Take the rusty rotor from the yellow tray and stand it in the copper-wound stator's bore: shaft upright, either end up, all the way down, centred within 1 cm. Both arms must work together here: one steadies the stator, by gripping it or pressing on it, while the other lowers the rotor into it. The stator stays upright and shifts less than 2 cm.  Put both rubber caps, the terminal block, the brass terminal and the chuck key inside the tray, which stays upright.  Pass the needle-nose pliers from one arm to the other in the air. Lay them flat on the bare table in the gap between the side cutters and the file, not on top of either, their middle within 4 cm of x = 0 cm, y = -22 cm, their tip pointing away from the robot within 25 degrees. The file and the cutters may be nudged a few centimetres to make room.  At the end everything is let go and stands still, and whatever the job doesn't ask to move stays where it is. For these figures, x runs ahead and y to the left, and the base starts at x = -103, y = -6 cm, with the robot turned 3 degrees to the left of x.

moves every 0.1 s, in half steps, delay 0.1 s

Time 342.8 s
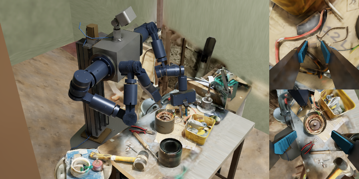C535 R533775608537591521548500412081e494765562 L581825640509596474406500466031e565782720 E505558

L502500499500500500470
L500498500500500500483
L500500500500500500483
L500500500500500500483
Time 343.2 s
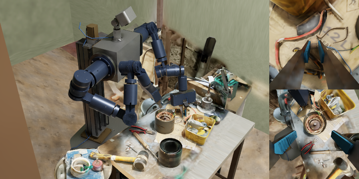C535 R533775608537590521548500412081e494765562 L581825640509596474406500466018e565782720 E505558

L500484500
L500468500
L500448500
L500432500
L502416499e506464467
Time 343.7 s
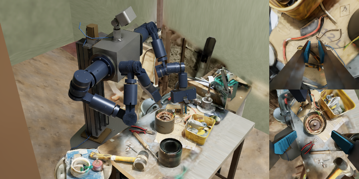C535 R533775608537591521548500412081e494765562 L582816640509596474406500466018e566778717 E505558

L502406499
L499444498
L499486498
hold
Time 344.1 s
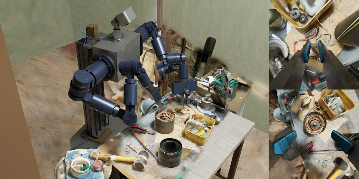C535 R533775608537591521548500412081e494765562 L581803639509596473406500467018e567772712 E505558

hold
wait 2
L503500497e501496497
L509502485502502499490e506486493
L516502472504504498490e509472485
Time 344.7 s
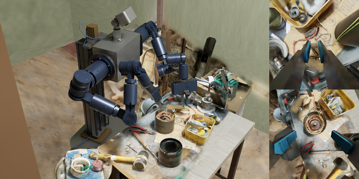C535 R533775608537591521548500412081e494765562 L582804638509596474406500467018e567772711 E505558

L525502461504504500490e511460480
L532504457503504501490e514452477
L536506455503502501490e513446475
L538504456504502500490e510440472
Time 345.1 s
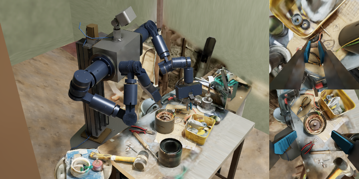C535 R533775608537591521548500412081e494765562 L588806631508597477405501469018e570763708 E505558

L539502462504502500490e508436473
L537502469503498501490e506440478
L536500477e503446481
L531498481501498502490e500454485
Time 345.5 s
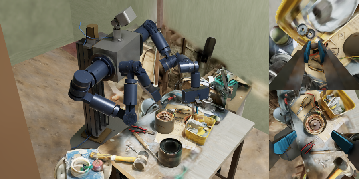C535 R533775608537591521548500412081e494765562 L596807624507598480405501469018e572751702 E505558

L523498488e499462487
L512496493e500480496
L505498496e499494498
hold
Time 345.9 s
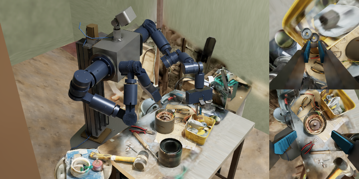C535 R533775608537591521548500412081e494765562 L600807621506598481405500468018e572744700 E505558

hold
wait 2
L502512499
L501524497
L501526497
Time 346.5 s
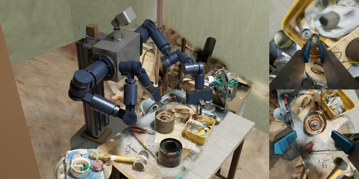C535 R533775608537591521548500412081e494765562 L601808621506598480405500468018e572744700 E505558

L501518497
L498520496
L498524496
L501526497e506502504
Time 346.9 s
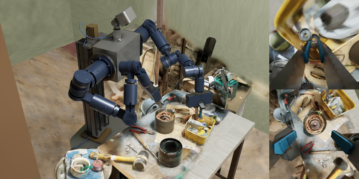C535 R533775608537591521548500412081e494765562 L601813620506598480405499468018e571746699 E505558

L501520497e509498505
L500520500
L500524500
L500522500
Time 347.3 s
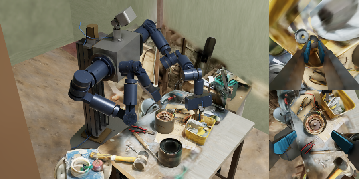C535 R533775608537591521548500412081e494765562 L600818619506598480405499469018e571746699 E505558

L499516498
L499508498
hold
L500500500498498501514
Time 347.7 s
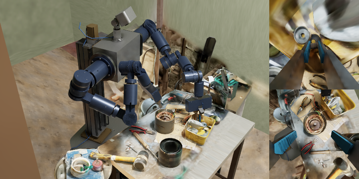C535 R533775608537591521548500412081e494765562 L601821620506598480405499468018e570746699 E505558

L500500500498498501510
hold
hold
hold
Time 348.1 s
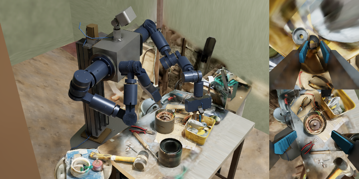C535 R533775608537591521548500412081e494765562 L600821619506598479405499468029e570747699 E505558

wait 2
L500484500
L500468500
L499450503
L500436504
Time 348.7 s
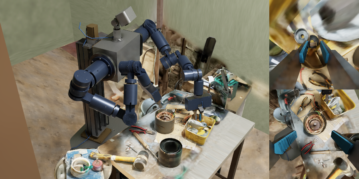C535 R533775608537591521548500412081e494765562 L600815619506598479405499468029e571745700 E505558

L500430506500500500522
L500426504500500500522
L501458502500500500506
L500490500
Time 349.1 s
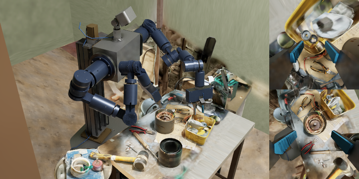C535 R533775608537591521548500412081e494765562 L600802620506598479405499468051e573741700 E505558

hold
hold
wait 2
L501500513502496499485
L501502523502490499485
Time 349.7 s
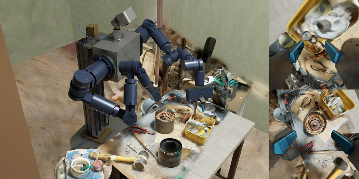C535 R533775608537591521548500412081e494765562 L600801620506598479405499468046e573740700 E505558

L503506527503488501500
L503508529503488501500
L503504527503488501500
L502504525503490501500
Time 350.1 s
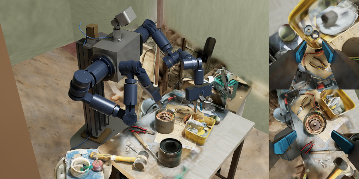C535 R533775608537591521548500412081e494765562 L600802626507598482409499459037e576746704 E505558

L502506525500490500485
L503508527501490502485
L503508527503490501500
L502506525503488501500
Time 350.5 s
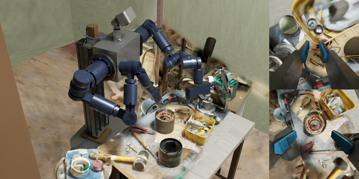C535 R533775608537591521548500412081e494765562 L600804631508598483412499452024e577750707 E505558

L503508527503488501500
L501506523502490499500
L502514516500492500493
L503524512501492502493
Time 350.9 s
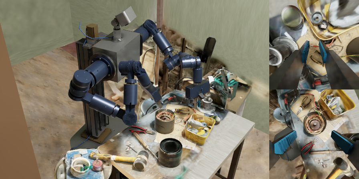C535 R533775608537591521548500412081e494765562 L601805637509599485417499444021e578754710 E505558

L502526510503492501500e503508507
L503526507503492501500
L503526507501494502500
L502526510500494500500
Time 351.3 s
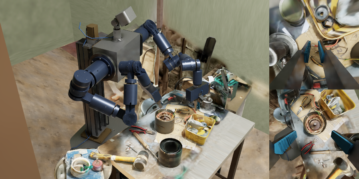C535 R533775608537591521548500412081e494765562 L601811639509599488420499440018e578756711 E505558

L502526506502494499500
L502526499500496500500
L501526497500496500500
L502528499501496502500
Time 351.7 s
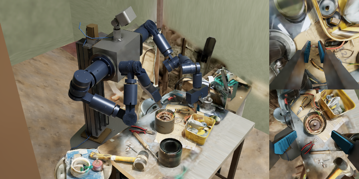C535 R533775608537591521548500412081e494765562 L602817640509599488423500436018e578760713 E505558

L502528499501496502500
L502526499
L502524499
L500526500
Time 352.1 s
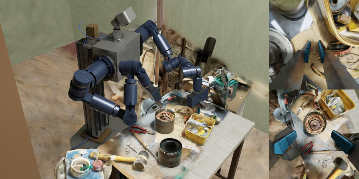C535 R533775608537591521548500412081e494765562 L603823640509599489425500434018e577761713 E505558

L499516498
L493506505
L489502511
L488502512
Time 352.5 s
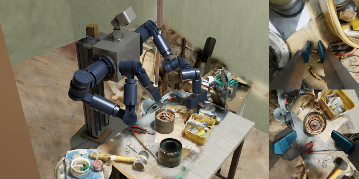C535 R533775608537591520548500412081e494765562 L601825640508599488424499435018e576764714 E505558

L488502512e490522506
L488500512e489522505
L488500512
L488500512
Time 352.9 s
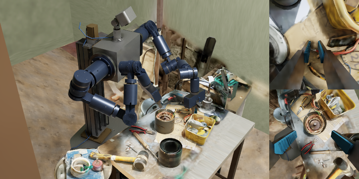C535 R533775608537591520548500412081e494765562 L598825642508599489424499435018e575768716 E505558

L487500510
L494502507
hold
L501488497
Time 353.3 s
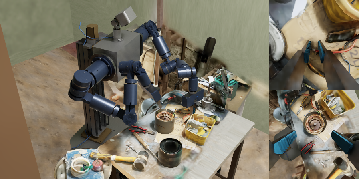C535 R533775608537591520548500412081e494765562 L597826644508599489424499435018e574769716 E505558

L504476494
L493458488500496500510
L482446482503492501510
L481466480503494501524
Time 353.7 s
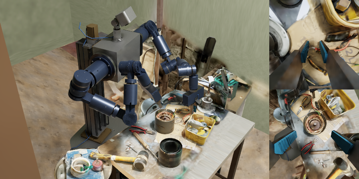C535 R533775608537591521548500412081e494765562 L596818642509599490427500432028e574766714 E505558

L484490483501494502522
L487498484501494502505
L488496486
L488496488500498500500
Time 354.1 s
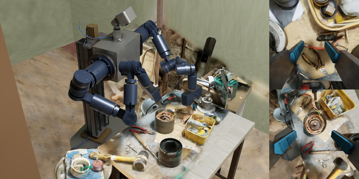C535 R533775608537591521548500412081e494765562 L593817639508599492429500429050e572763709 E505558

L488498488501496502500
L492498490
L494498492500498500521
L494498492500496500521
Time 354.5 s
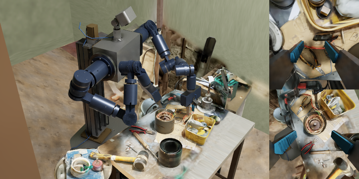C535 R533775608537591521548500412081e494765562 L591817638507599493431500428058e571761707 E505558

L492498492
L492498492e505486496
L495498493503498501500e507484495
L498498494
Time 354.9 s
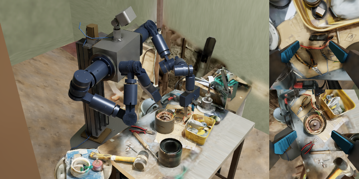C535 R533775608537591521548500412081e494765562 L589816635507600493432499427071e571760706 E505558

L495498493
L495498493500498500500
L496498495
L497498497
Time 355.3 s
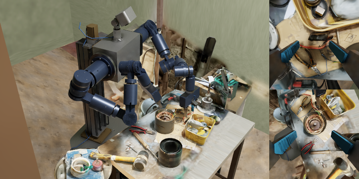C535 R533775608537591521548500412081e494765562 L588816635507600494433500426071e570758704 E505558

L498498496
L498500496500498500500
L496500495
L496498495
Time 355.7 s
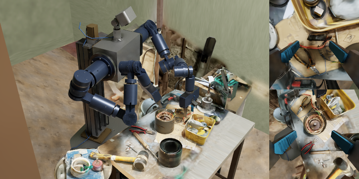C535 R533775608537591521548500412081e494765562 L588816634507600494434500425071e570758704 E505558

L497498497
L498498496500498500500
L498500496e506490500
L496498495
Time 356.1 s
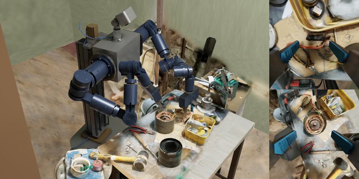C535 R533775608537591521548500412081e494765562 L586816633507600494434500425071e570757703 E505558

L497498497
hold
hold
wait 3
L504510494501498502510
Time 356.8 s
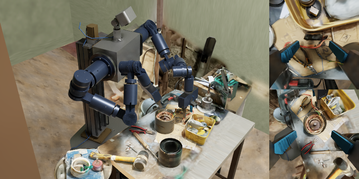C535 R533775608537591521548500412081e494765562 L586815632506600494434500425071e570756702 E505558

L507520491501498502510
L508522488
L508522488
L506524493
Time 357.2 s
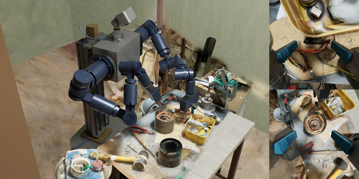C535 R533775608537591521548500412081e494765562 L588820631506600495436500423081e569755701 E505558

L503526497
L501518497
L500514500
L500514500
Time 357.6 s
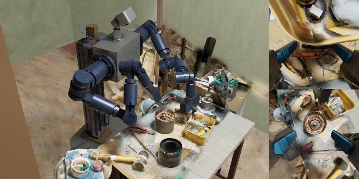C535 R533775608537591521548500412081e494765562 L589825630506600494436500423081e568755701 E505558

L502512499
L501508497
hold
hold
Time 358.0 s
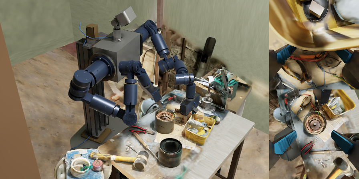C535 R533775608537591521548500412081e494765562 L589827630506600495436500423081e568756701 E505558

L500500500500502500460
L500500500500502500460
L500500500500500500460
L500500500500500500460
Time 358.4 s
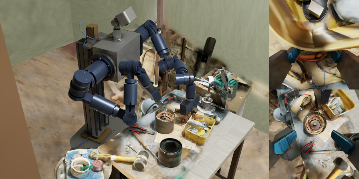C535 R533775608537591521548500412081e494765562 L589827630506600495436500424055e568756701 E505558

L500500500500500500460
L500500500500500500460
L499494509
L500488515
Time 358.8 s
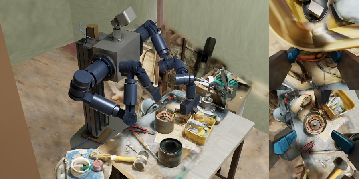C535 R533775608537591521548500412081e494765562 L588826629506600494435499424055e568756701 E505558

L499474513
L502462514
L499446509
L502434504
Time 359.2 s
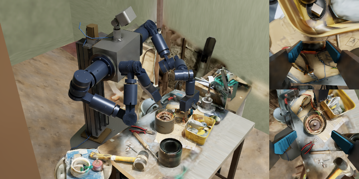C535 R533775608537591521548500412081e494765562 L588820632506600494435500424054e570756703 E505558

L501422502
L500416500
L502452499
L502488499
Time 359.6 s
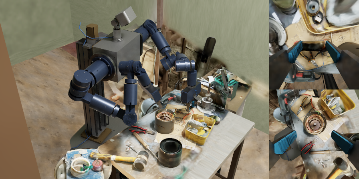C535 R533775608537591521548500412081e494765562 L590805633507600494435500424054e572750702 E505558

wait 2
L500500500500502500490e501500502
L503500497498508501490e503500501
L507502491496514502490e503498503
L510506487496520502490e505496502
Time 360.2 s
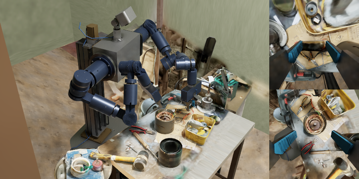C535 R533775608537591521548500412081e494765562 L589804632506600493432499427054e572749702 E505558

L513506484494526500490e506494504
L517506482494530500490e507494506
L518506482494532500490e506492504
L519504479491534499490e509494505
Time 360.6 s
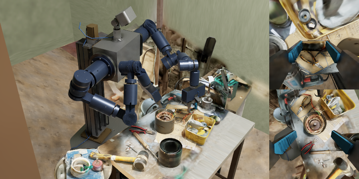C535 R533775608537591521548500412081e494765562 L592805629503599488418496444054e573748702 E505558

L521504478488536498490e509494507
L524504479488536496490e510494509
L526504479490536496490e509490505
L526502479490534496490e505488502
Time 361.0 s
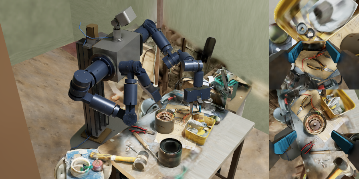C535 R533775608537591521548500412081e494765562 L597807624500598479405494470054e575747704 E505558

L525500481489530494490e507492506
L524500484491528493490e507492506
L522500486491524495490e506492504
L517498489491518495490e506494504
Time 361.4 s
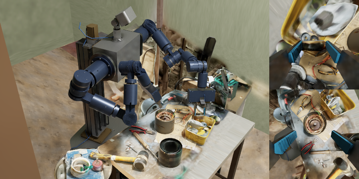C535 R533775608537591521548500412081e494765562 L602807620498596471400497496054e577745705 E505558

L512498493496514495490e503496503
L508500494497508497490e499494498
L503498497e501500502
hold
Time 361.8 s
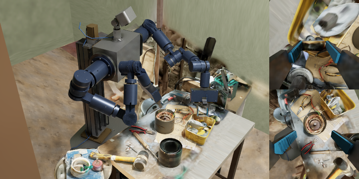C535 R533775608537591521548500412081e494765562 L605807619499595469400500501054e578744705 E505558

hold
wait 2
L498512496
L498524494
L498526494
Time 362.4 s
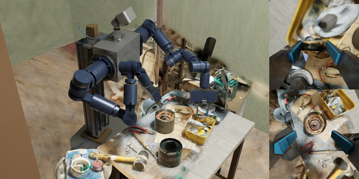C535 R533775608537591521548500412081e494765562 L605809618499595468400499501054e577745705 E505558

L498524494502502499490
L498524494
L498524494
L498524496
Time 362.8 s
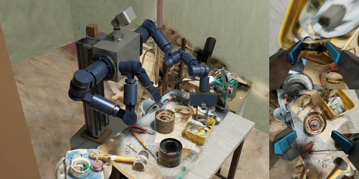C535 R533775608537591521548500412081e494765562 L605815617499595469400500502054e576745704 E505558

L499520498
L499518498
L500510500
hold
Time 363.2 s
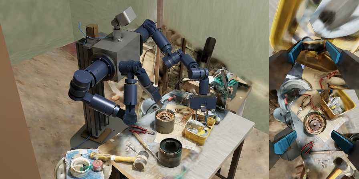C535 R533775608537591521548500412081e494765562 L604818617499595469400499502054e575746703 E505558

L500500500500500500514
L500500500500500500510
hold
hold
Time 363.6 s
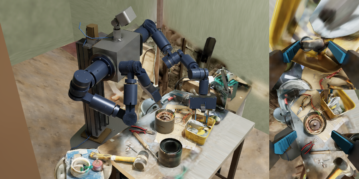C535 R533775608537591521548500412081e494765562 L604818617499595469400499502066e575746703 E505558

hold
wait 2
L501476502
L501456502
L500428506
